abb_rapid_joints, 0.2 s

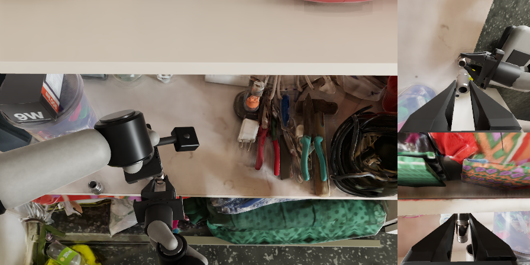R joints -37 23 -93 -78 -117 29 -53, 473 -13 19, 90 8 -43, -8 100 0, 26. L joints -64 8 -75 -73 24 67 -41, 469 4 117, 0 0 -100, -96 -29 0, 26. Camera 250 -113 737, 44 2 -90, 1 -100 -1
T_ROB_R: MoveAbsJ [-36.5,22.6,-93.5,-77.5,-117.1,29.2,-52.7], vmax, fine, tool0;
T_ROB_R: g_MoveTo 26.4;
T_ROB_L: MoveAbsJ [-64.1,8.2,-74.8,-72.6,24.1,67.2,-40.9], vmax, fine, tool0;
T_ROB_L: g_MoveTo 26.0;

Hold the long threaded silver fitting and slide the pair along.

T_ROB_R: g_MoveTo 0.0;
T_ROB_L: MoveAbsJ [-64.1,7.3,-74.8,-71.7,23.9,67.1,-41.4], vmax, fine, tool0;
T_ROB_L: g_MoveTo 0.0;
